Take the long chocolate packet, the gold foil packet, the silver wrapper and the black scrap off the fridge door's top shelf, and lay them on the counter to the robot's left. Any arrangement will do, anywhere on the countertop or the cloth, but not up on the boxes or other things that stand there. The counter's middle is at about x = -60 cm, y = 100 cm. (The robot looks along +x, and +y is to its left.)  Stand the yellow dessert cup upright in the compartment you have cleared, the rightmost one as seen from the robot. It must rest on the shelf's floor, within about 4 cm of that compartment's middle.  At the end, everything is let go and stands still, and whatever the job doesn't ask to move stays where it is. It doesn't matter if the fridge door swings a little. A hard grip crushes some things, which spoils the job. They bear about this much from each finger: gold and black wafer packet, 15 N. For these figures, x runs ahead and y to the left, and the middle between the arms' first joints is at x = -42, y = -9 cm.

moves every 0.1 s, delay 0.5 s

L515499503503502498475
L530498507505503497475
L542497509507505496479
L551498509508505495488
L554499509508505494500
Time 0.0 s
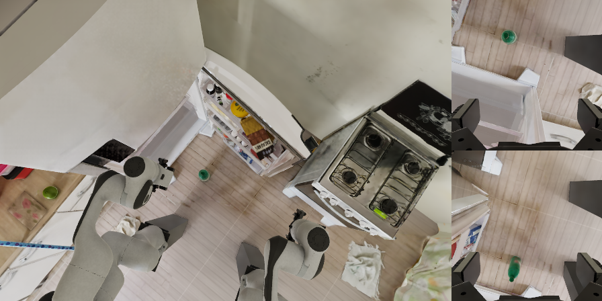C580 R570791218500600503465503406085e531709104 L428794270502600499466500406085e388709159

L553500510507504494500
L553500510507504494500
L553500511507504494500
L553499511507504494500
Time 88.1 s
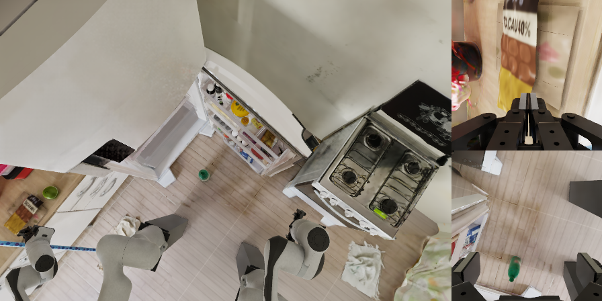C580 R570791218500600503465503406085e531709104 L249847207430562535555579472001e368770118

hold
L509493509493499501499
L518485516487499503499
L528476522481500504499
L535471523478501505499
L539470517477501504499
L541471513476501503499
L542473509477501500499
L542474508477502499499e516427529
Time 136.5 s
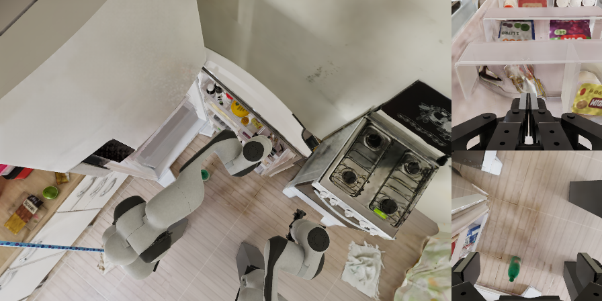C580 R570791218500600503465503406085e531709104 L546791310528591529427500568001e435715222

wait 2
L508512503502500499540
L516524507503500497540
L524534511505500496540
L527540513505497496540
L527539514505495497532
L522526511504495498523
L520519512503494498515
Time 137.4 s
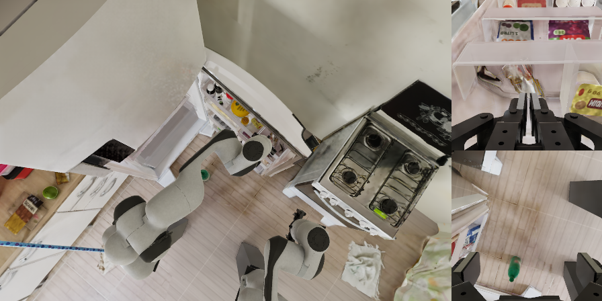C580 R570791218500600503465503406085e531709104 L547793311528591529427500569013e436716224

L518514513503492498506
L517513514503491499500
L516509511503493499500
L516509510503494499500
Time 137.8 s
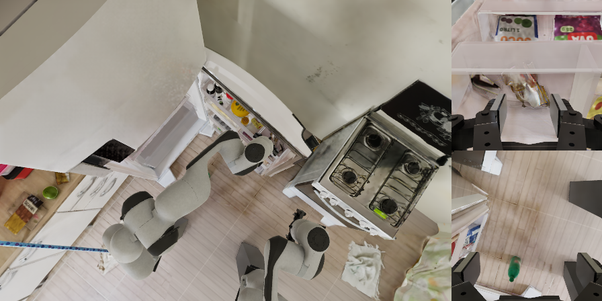C580 R570791218500600503465503406085e531709104 L551805313529590532426500567048e440720227

L514508509502495499500
L513508509502495499500
L512508509502495499500
L512508509503495500500
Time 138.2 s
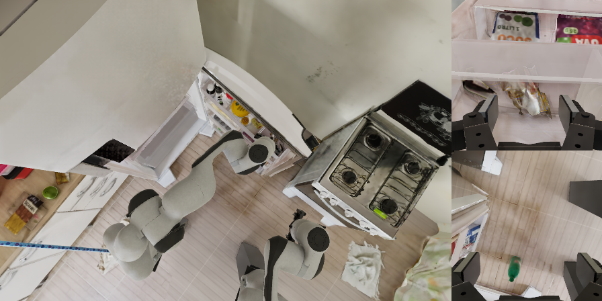C580 R570791218500600503465503406085e531709104 L553810315527590534422500562054e444723228

L512508508503495500500
L512507507503495500500
L511504506502496500500
L509501505502497500500
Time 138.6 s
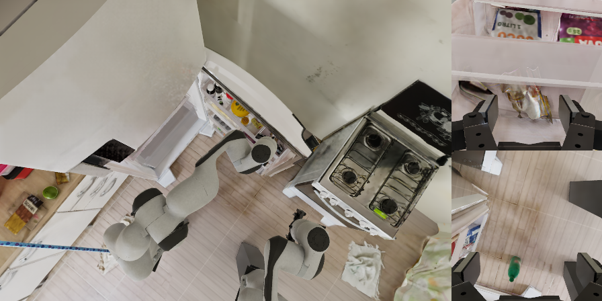C580 R570791218500600503465503406085e531709104 L555813316526590534419501559054e446726229

L508499505502498500500
L507498504503498500500
L507498504502498500500
L506499503
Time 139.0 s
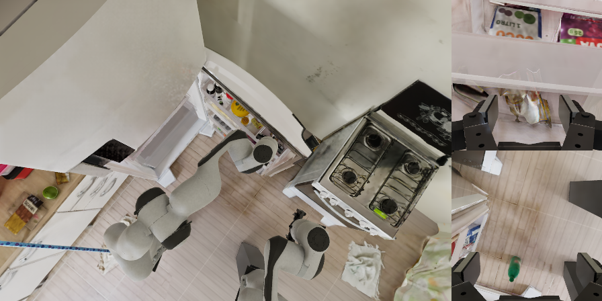C580 R570791218500600503465503406085e531709104 L556815317525590535417501556054e448727230

L504500502
L501501501
hold
hold
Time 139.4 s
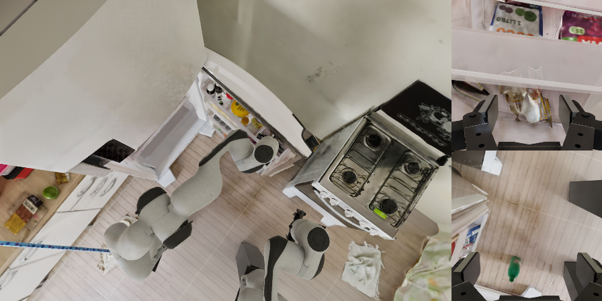C580 R570791218500600503465503406085e531709104 L557815318525590537417501555054e449728230

hold
hold
hold
hold
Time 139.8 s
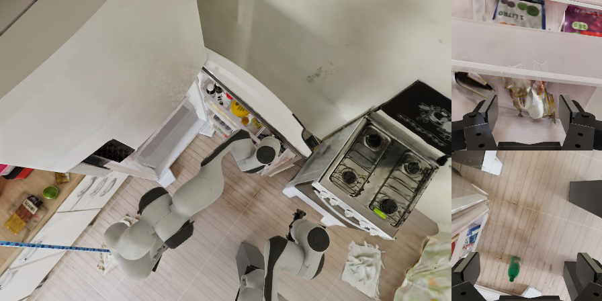C580 R570791218500600503465503406085e531709104 L558815319525589538416500555054e450729230

L501502500500495500500
L502505501500490500500
L504509502500489500500
L506512502501491500500
L506518504501494500500
L505522505500497500500
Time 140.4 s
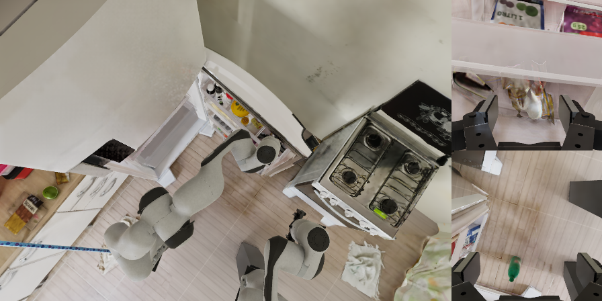C580 R570791218500600503465503406085e531709104 L558815319524589538416500554054e450730230

L504518505
L503511505
L503506504
L502503502
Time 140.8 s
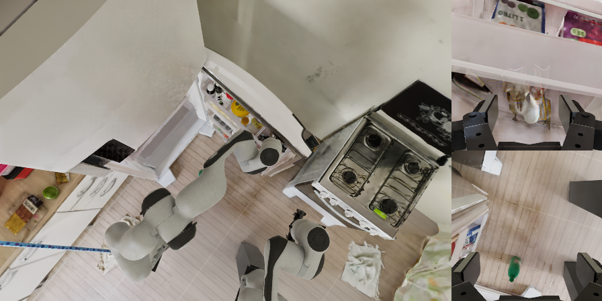C580 R570791218500600503465503406085e531709104 L558818318520589540411499545054e452731229

L502502502
L502502502
L502502502500500499460
L502501501500500499460
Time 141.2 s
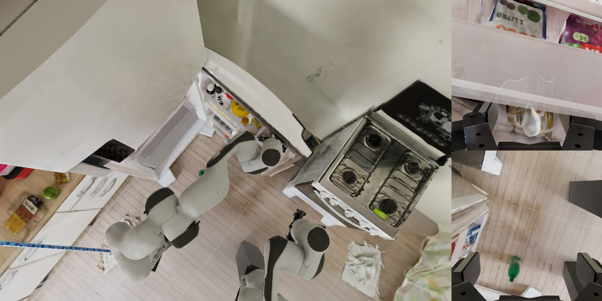C580 R570791218500600503465503406085e531709104 L559822319519590540410499544054e454733230

L502501501500500499460
L500502501500500499460
L500502501500500499462
L500502501500500499464
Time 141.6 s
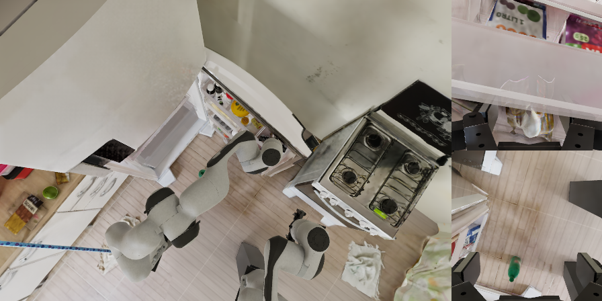C580 R570791218500600503465503406085e531709104 L559822319519590540410499544050e454734230

L500502500500500499465
L500502500500500499465
L500502499
L499502499
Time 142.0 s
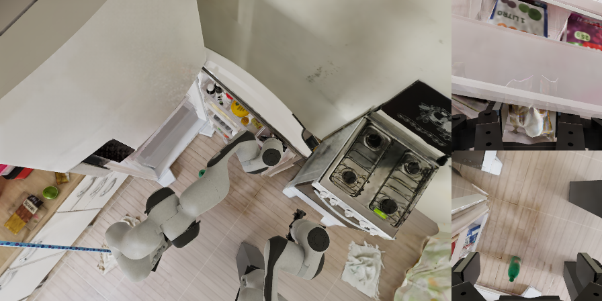C580 R570791218500600503465503406085e531709104 L559822320519589541410499544035e454734230

L499502499
L499502499
L499497499501501499490
L499492498503501498490
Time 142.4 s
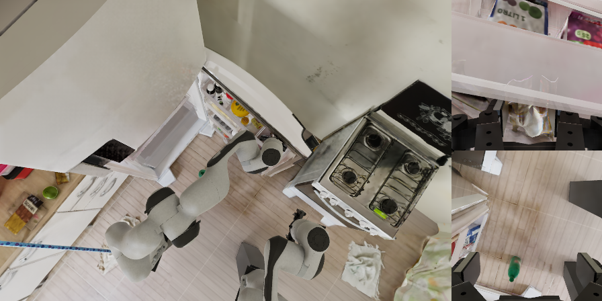C580 R570791218500600503465503406085e531709104 L559822320520589541410500544035e454734230

L498487498505501498490
L497482497506501498490
L496477496507503498490
L496473496508505498490
L496468496508506497490
L496464496508507497490
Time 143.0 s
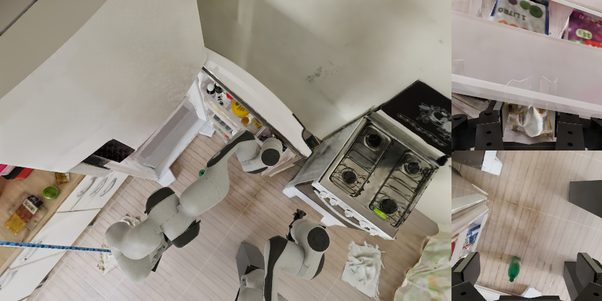C580 R570791218500600503465503406085e531709104 L560822320521588542410501544035e454734230

L496462496507509497490
L495462496507510498490
L494462497506512498490
L493463497506513499490
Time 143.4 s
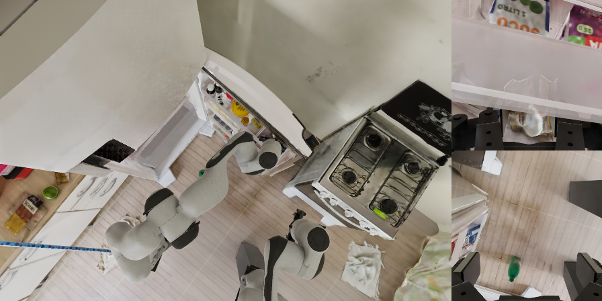C580 R570791218500600503465503406085e531709104 L559820320524586545411501546035e453732229

L490457495506515498490
L488451492506518497490
L480448486506516497490
L472448481505513498490
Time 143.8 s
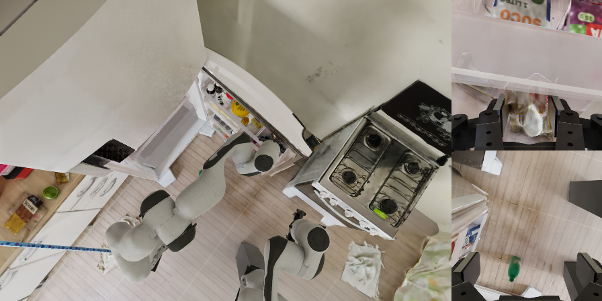C580 R570791218500600503465503406085e531709104 L560815319530583547415501552035e450728228

L474461481503508499490
L479475480501506501490
L486487483500504501490
L491493486500503502490
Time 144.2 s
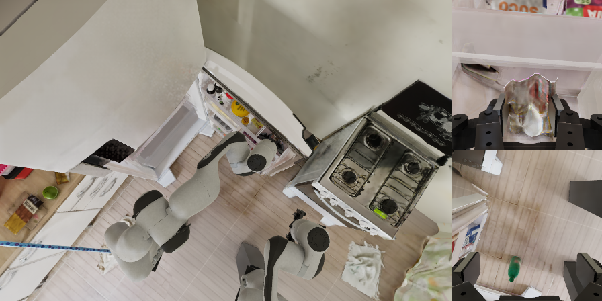C580 R570791218500600503465503406085e531709104 L558806319539579547422501563035e445723227

L493494490500503502490
L494492492
L494491493
L495492495
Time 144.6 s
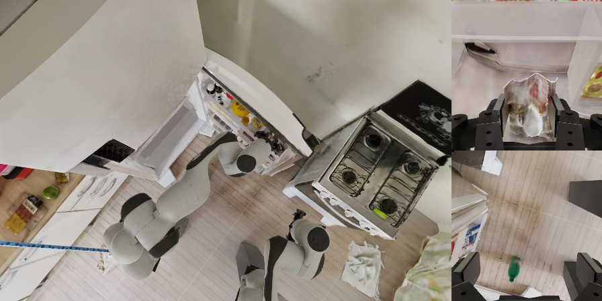C580 R570791218500600503465503406085e531709104 L554798317543577547425500567035e439718225

L496496497
L497500499
L499502500
L500503501
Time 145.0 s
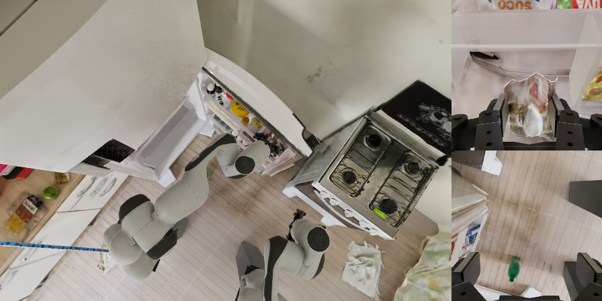C580 R570791218500600503465503406085e531709104 L553797315543577546427500568035e438717224

L500502501
L501501501
L502500502
L502500502
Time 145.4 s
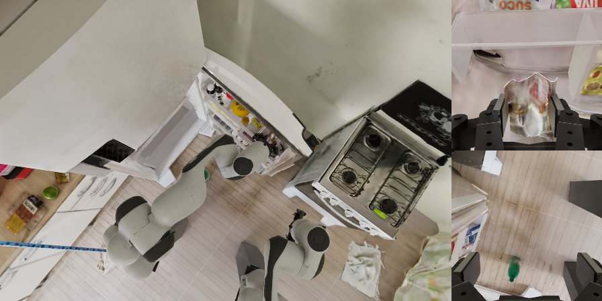C580 R570791218500600503465503406085e531709104 L552796314543577546428499569035e436715222

L502499502
L502499502
L502499502
L488498498499497500490
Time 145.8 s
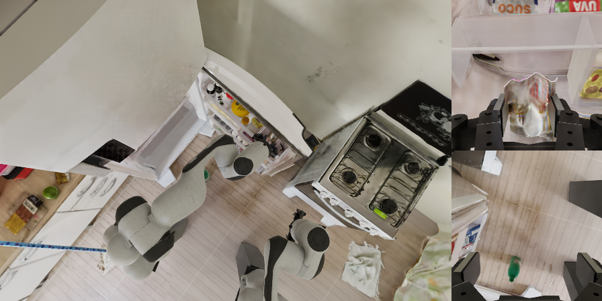C580 R570791218500600503465503406085e531709104 L551797313543578546427499569035e436715222

L474497493498495501490
L460495488497493502490
L450494483496491502490
L443493479496490502490
L441493477496490502490
L440494476496490502490
L440495476496490502490
L441496476497490502490
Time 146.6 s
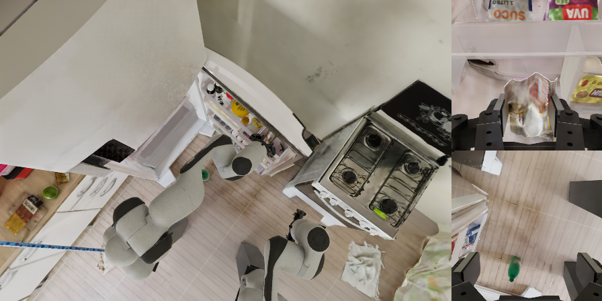C580 R570791218500600503465503406085e531709104 L545796313539580546425499566035e433713220

L441496477497490501490
L441496477497490501490
L441496477497491501490
L442496477497491501490
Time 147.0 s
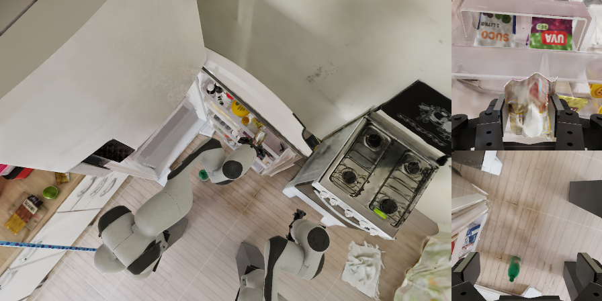C580 R570791218500600503465503406085e531709104 L531794308533583546420499560035e424707213

L442496477497491501490
L443496476496490501490
L444496476496490501490
L445495476496490500490
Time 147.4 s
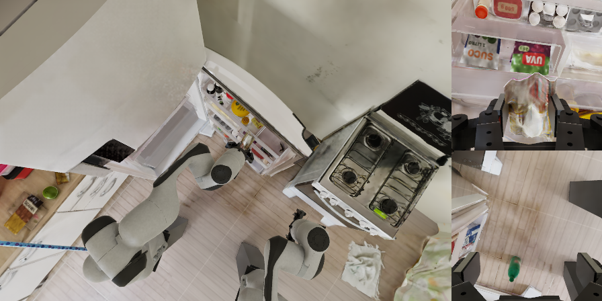C580 R570791218500600503465503406085e531709104 L517793303527585545415499553035e415703206

L446495476496490499490
L445496476496490499490
L445497475496490499490
L446497475496491499490
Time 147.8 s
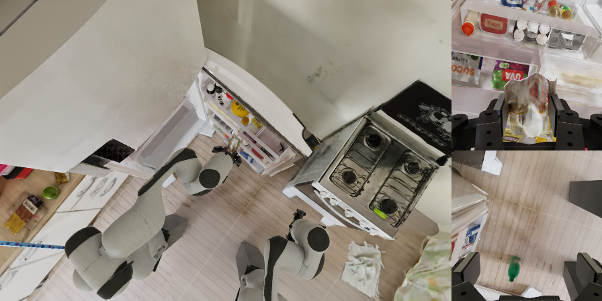C580 R570791218500600503465503406085e531709104 L502791299521587544412498547035e406701198

L447497475496491499490
L447497475496491499490
L448497475497491499490
L449497475497491498490
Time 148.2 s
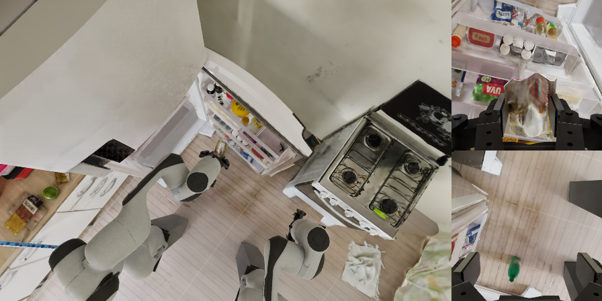C580 R570791218500600503465503406085e531709104 L488790293516590542408498540035e396701190

L449498475497491498490
L449498475496491498490
L449498474496492498490
L450498474496492498490
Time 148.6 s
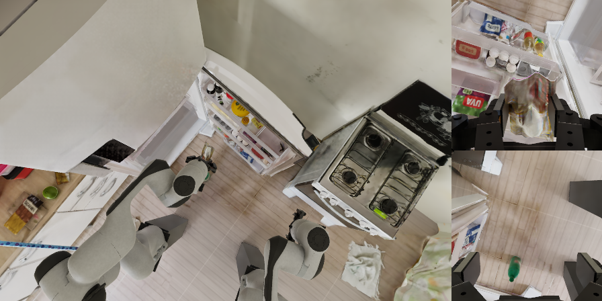C580 R570791218500600503465503406085e531709104 L473788288511592539405498532035e387703181

L451499475497493498490
L452499475497494498490
L452500474497494498490
L452500474497494498490
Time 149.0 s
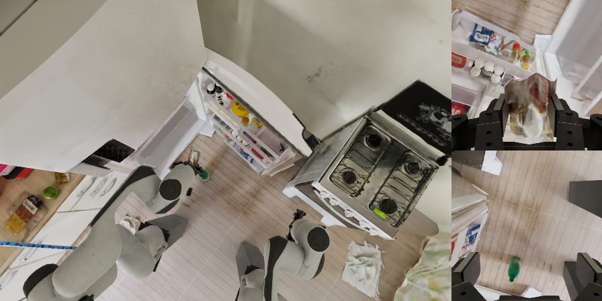C580 R570791218500600503465503406085e531709104 L459787282507593535403498525035e378707171

L453501474497494497490
L454501474497495497490
L455502474497495497490
L455503473497495497490
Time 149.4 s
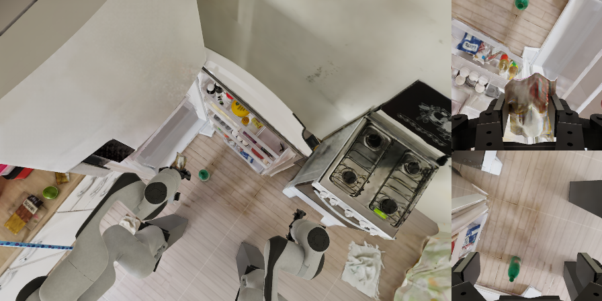C580 R570791218500600503465503406085e531709104 L445786276503595532402497517035e371713162

L456503473497495497490
L456503474497495497490
L457504474498496497490
L457505474498496497490
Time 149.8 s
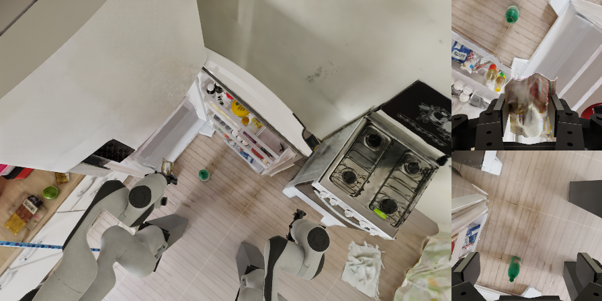C580 R570791218500600503465503406085e531709104 L431785269500596527401497511035e366721151

L457506475498496497490
L456507476499496498490e491550469
L455508477499496499490e493549471
L455508479500496499490
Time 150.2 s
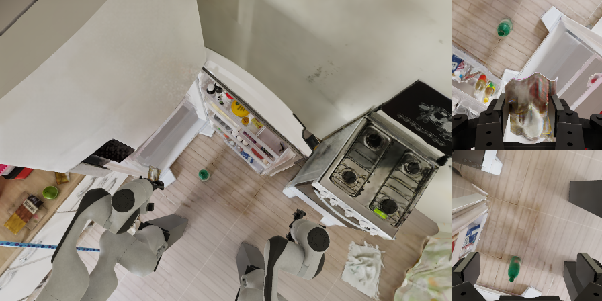C580 R570791218500600503465503406085e531709104 L418785262499598522400498506035e363731142

L455510480500496499490
L454511482500496499490
L454512483500496499490
L453514485500496500490
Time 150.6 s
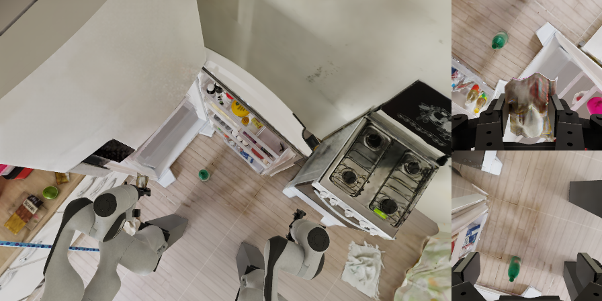C580 R570791218500600503465503406085e531709104 L405785254499599516400499501035e363742133

L453516487501497500490
L454518489501497500490e522526480
L454521492501497500490e524520483
L453523495501497500490
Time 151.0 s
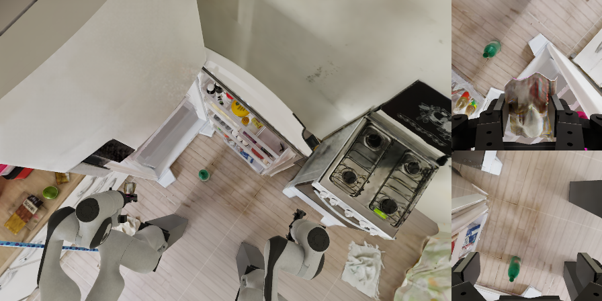C580 R570791218500600503465503406085e531709104 L392786247499599513400500497035e365751126

L454525498501497501490
L456527505502498501490
L459530512503499501490e511496497
L461531517505499500490e509490500
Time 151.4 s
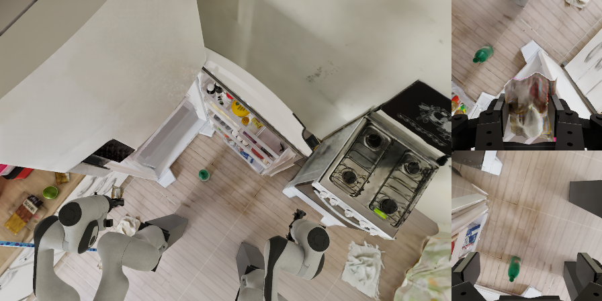C580 R570791218500600503465503406085e531709104 L378788242500599511400500493035e370757121

L462533523505499501490
L461534525505499502490
L462534527505499502490
L463534529505499502490
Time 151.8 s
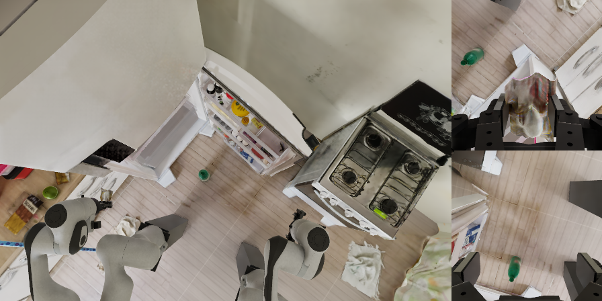C580 R570791218500600503465503406085e531709104 L365794240499599510400500490035e376759118

L462532530505498502490
L461530531505498502490
L460528533505498502490
L461527535506499502490
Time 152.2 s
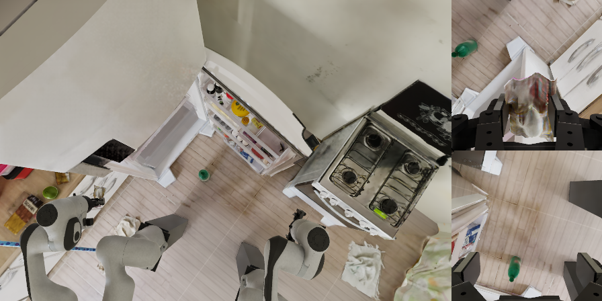C580 R570791218500600503465503406085e531709104 L353802245499599515401501489035e377756119

L461527537506499502490e462483527
L462527538506498502490
L462527538506498502490
L463526539506497502490
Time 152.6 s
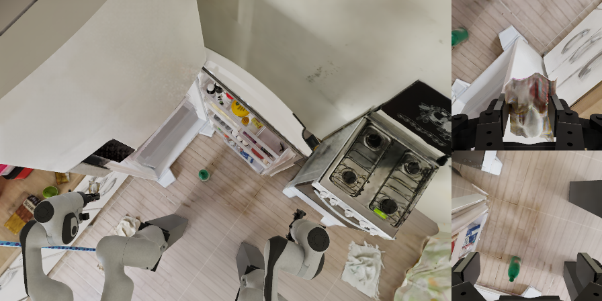C580 R570791218500600503465503406085e531709104 L343810251498598519401501486035e373752122

L463526539506496502490
L463526540506495502490
L464526540507495502490
L464527540507495502490
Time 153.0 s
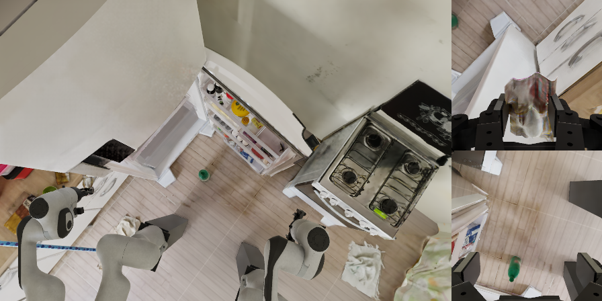C580 R570791218500600503465503406085e531709104 L332817258497597524401501486035e366748127

L465527539507495502490
L465527539507496502490
L466529539507496502490
L467530539507496502490
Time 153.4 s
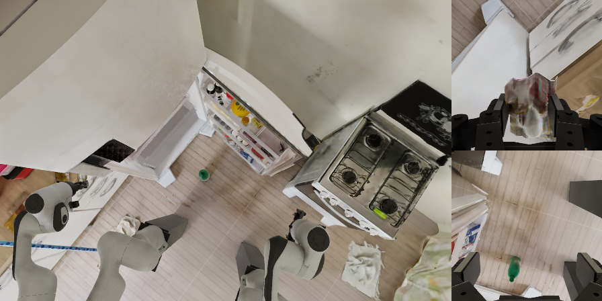C580 R570791218500600503465503406085e531709104 L321823266496596529401501483035e356747134

L468531538507496502490
L470533537507496502490
L471535537507496502490
L474536537507496501490
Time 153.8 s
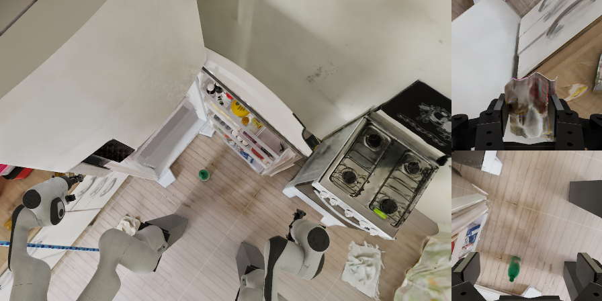C580 R570791218500600503465503406085e531709104 L310830274494594534402501480035e347749141

L477540537507497500490
L480541535507498500490
L484540532507498500490
L489534528507498499490
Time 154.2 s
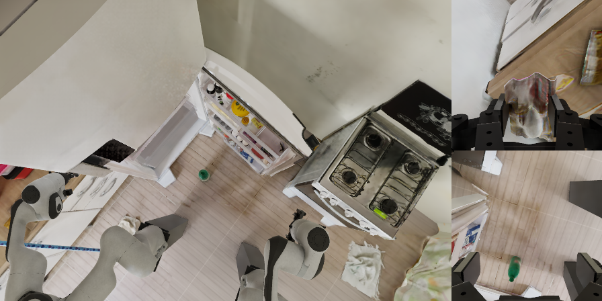C580 R570791218500600503465503406085e531709104 L300839281490592537403499477035e339752149

L494531525506499499490
L497527522506499500490e486522516
L499525520505499500490
L502519518505499500490
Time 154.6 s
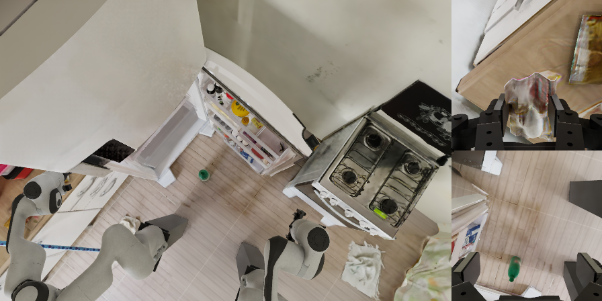C580 R570791218500600503465503406085e531709104 L292849286488591539403498475035e332758155

L503517516504500500490
L504515515504500500490
L505514514504500500490
L506515514504500500490
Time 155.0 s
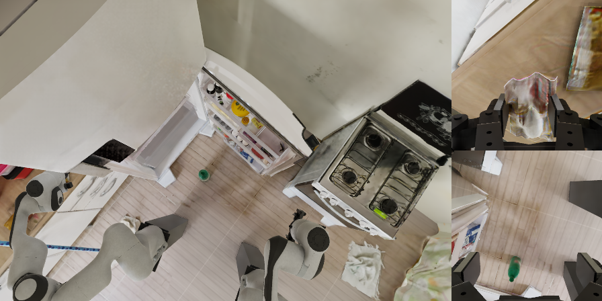C580 R570791218500600503465503406085e531709104 L288856289488591540403499474035e329763158

L506516514504500500490
L507517514504500500490
L507516514504500500490
L507513514504500500490
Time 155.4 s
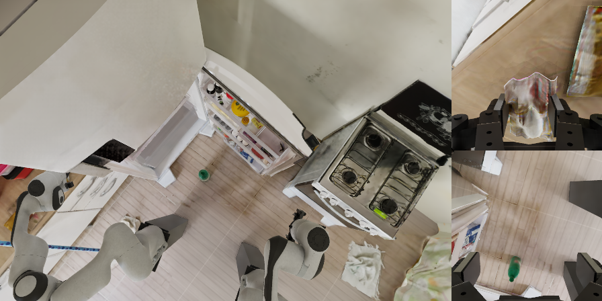C580 R570791218500600503465503406085e531709104 L288858290488591540403499474035e328765160

L507511514504499500490
L506509514504499501490
L506508514504499501490
L507507514504500500490
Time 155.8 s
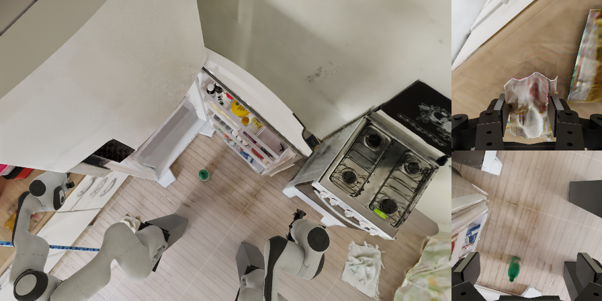C580 R570791218500600503465503406085e531709104 L288861290489591540403499474035e327766160

L507507514504500500490
L506507512504500500490
L504505508
L501503504
